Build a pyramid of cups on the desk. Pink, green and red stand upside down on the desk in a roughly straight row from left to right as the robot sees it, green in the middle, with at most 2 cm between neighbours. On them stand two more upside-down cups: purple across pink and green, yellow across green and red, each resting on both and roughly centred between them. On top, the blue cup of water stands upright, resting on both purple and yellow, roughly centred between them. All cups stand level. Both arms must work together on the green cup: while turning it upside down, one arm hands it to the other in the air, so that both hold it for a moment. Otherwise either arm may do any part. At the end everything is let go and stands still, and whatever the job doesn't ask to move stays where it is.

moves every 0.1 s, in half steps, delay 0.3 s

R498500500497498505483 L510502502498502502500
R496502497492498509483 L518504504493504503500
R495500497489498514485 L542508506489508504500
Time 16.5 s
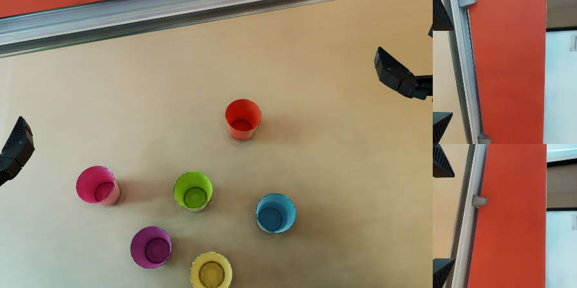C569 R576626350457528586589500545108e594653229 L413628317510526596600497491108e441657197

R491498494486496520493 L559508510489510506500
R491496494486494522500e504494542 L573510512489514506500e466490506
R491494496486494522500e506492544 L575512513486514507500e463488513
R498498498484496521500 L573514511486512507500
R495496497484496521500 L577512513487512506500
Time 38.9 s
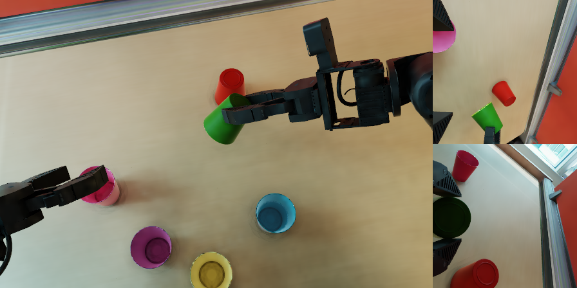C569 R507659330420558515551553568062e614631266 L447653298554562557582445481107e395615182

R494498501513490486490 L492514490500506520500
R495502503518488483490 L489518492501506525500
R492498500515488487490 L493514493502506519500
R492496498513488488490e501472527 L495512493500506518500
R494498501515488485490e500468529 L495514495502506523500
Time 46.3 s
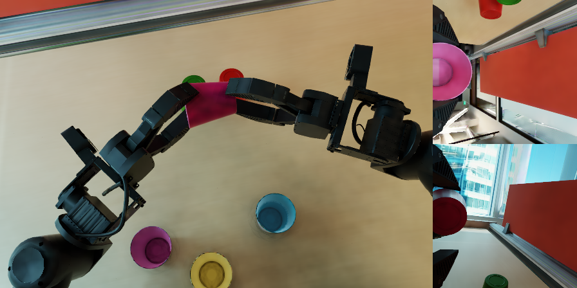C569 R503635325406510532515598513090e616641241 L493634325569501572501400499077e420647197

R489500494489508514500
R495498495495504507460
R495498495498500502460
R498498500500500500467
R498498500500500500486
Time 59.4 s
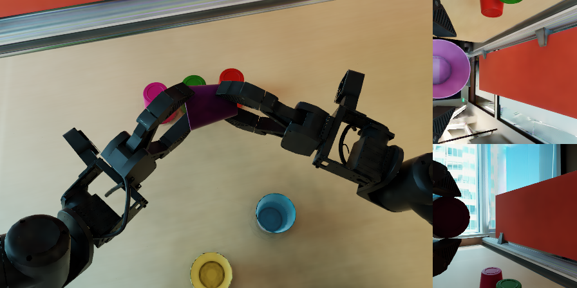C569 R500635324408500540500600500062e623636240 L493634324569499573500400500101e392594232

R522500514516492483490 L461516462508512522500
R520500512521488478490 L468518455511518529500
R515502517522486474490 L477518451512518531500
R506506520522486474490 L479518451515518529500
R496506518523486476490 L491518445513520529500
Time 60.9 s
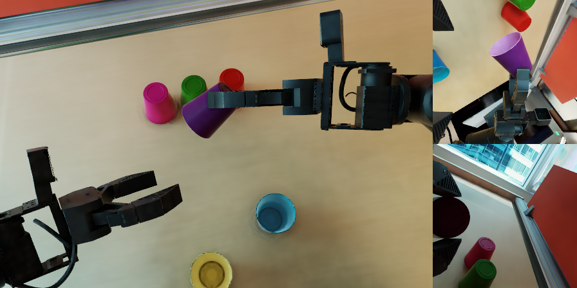C569 R499642327410540517543576548062e623623265 L486644289585533540550425456107e385590199

R489504506521484478490 L516516450515520527500
R492504509523486476490 L518516449515520527500
R491502506521486476490 L518516449515520527500
R493502507521486476490 L518518449515520527500
R493500507521486478490 L518518451515522527500
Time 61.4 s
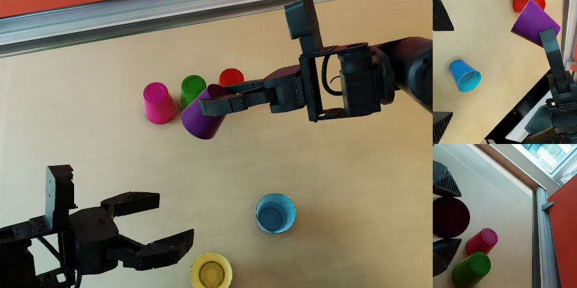C569 R496646327419556514550555567062e616619275 L490649276581551531557447437107e386591193

R495502505521484478490 L520520449515522529500
R495502505521484476490 L520522451515522529500
R497498505513492486490e476492520 L514512468509514516500
R495494503513492488490e481492515 L511514474507510514500
R501500506513492486490 L509520473509512518500
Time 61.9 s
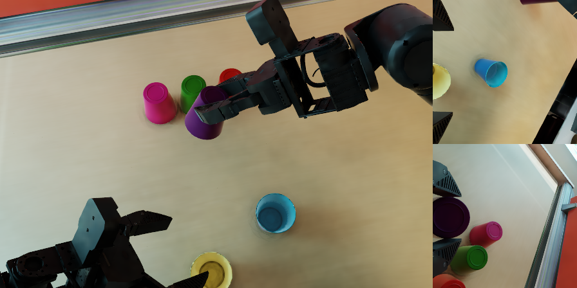C569 R495648328431571515549530582062e609615284 L493654263570567525555472421107e385590195

R497496504513492486490 L515518466509514516500
R499496504508496491490 L508512481504508509500
R498496502507494493490 L507512483502508509500
R501500504508494491490e497472514 L505516487506508513500
R500498502508494489490e497468516 L505516485506510511500
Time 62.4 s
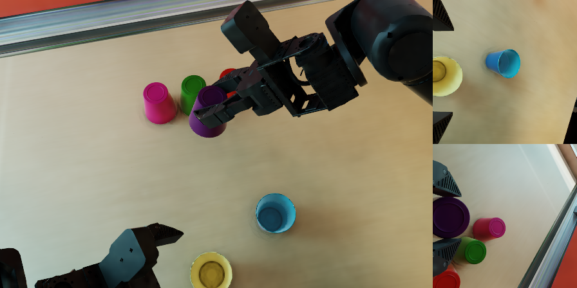C569 R495649328439577519546515588062e604612288 L496658257562575524549487414107e385588202

R501496504508494489490 L505514485504510511500
R499496504508494491490 L504514489504508511500
R499498504508496491490 L504514491504508511500
R499498504508496491490e498472512 L502514492504508511500
R500496502505496495490e502474509 L501510494503504507500
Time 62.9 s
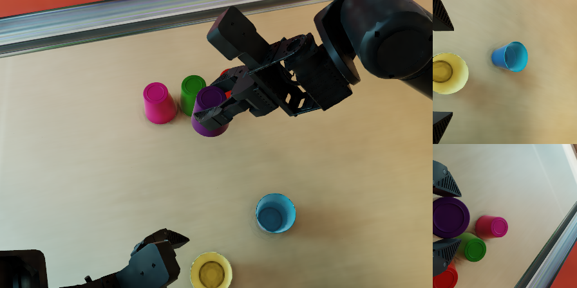C569 R495649328444580520542506591062e602607291 L497661255556580523544496410107e385585210

R503496505 L501504496
R502496502 L501502496
L501502496
L501502496
hold
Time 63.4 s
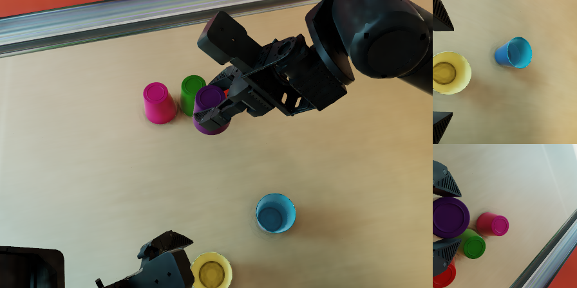C569 R495649329448582523539500592062e601603293 L497663254552582524540501408107e386583217

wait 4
R490500508 L504514501
R480500516 L509530504
R463500533 L513552505
R451500543 L517566505
R447500551e449474520 L512560500
R449502551e451470519 L509546498
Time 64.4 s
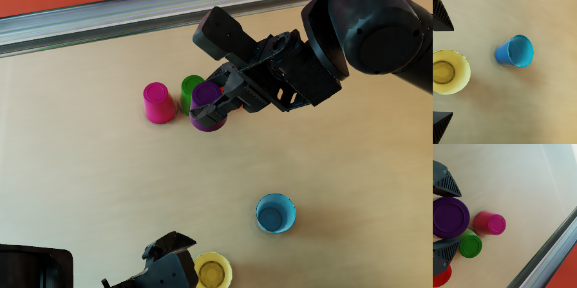C569 R493649331447582523539500592062e598602294 L499667254552582524540501408107e387584221

R454508556 L506526501498500500460
R453514554 L502514500498500500460
R463528544498502502490 L500506502500500500462
R473538535 L500504502500500500478
R488540520 L498502502500500500489
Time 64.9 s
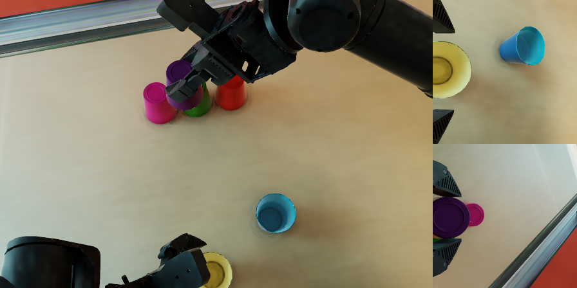C569 R480650344447582522539500592062e586598298 L502678255552582523540500408094e390588230

R495534507 L498502502500500500489
R496522499 L498490502500500500489
R500516500 L497476504
R498508500 L499450516499498496490
R500506500 L498434530498494491490
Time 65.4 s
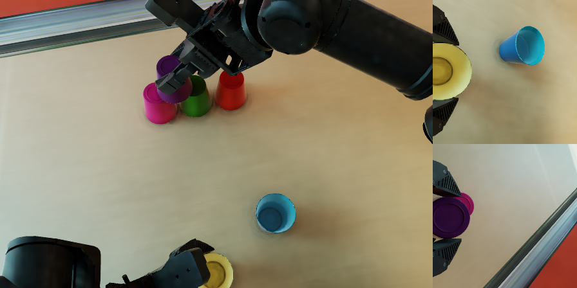C569 R475657350447582522540501592062e580599299 L502678255553582523540500408076e390588229

R500504500 L497438536500492492490
R498504500500500500515 L495442544497490485490
R500502500500500500515 L496442552492486478490
R500502498500500500512 L491454553493484482490
R500492498500500500505 L491460553494484480490
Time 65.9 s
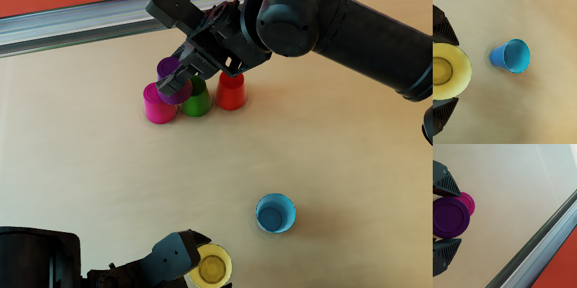C569 R475658350447582522540501592063e580599299 L501666258557580521543493410076e388584224

R500482500 L492456560491482476490
R500482502 L490472549493486484490
R504458501497504505500 L492474549493486482490
R509438496492506511500 L495466556487482473490
R521422498488512520514 L488466571485476471490
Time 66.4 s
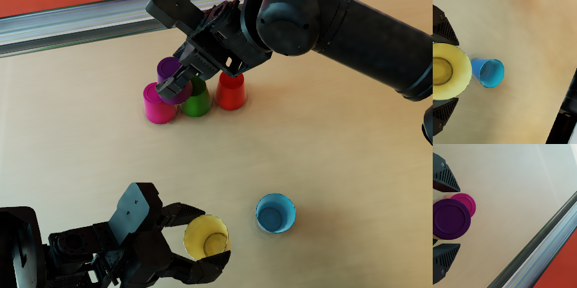C569 R475657350447582522540501592076e580599299 L500655270568570523552476418076e386584215

R530424494483516525514 L488468571487476473490
R525458497489510516511 L492482541493486484490
R526472493489510516505 L492484541493488484490
R532468482481514523500 L493476554489484475490
R545468487478518526500 L488476569485478471490
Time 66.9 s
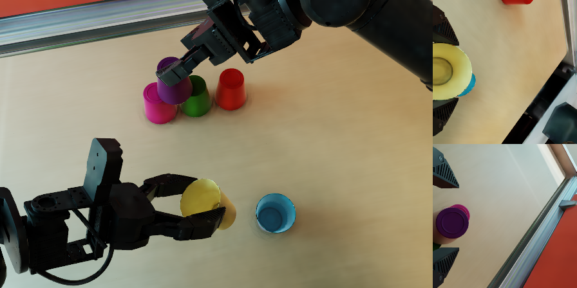C569 R479643348438576518546517587087e588599298 L499648284577557528557456431076e386585214

R546474485480518527500 L489478565485478471490
R543484480478516526500 L489482563485480473490
R543488480478516526500e560544455 L490482561485480473490
R543492480478516526500e559544449 L490484559487478473490
R544494476478518526500 L491486553487478471490
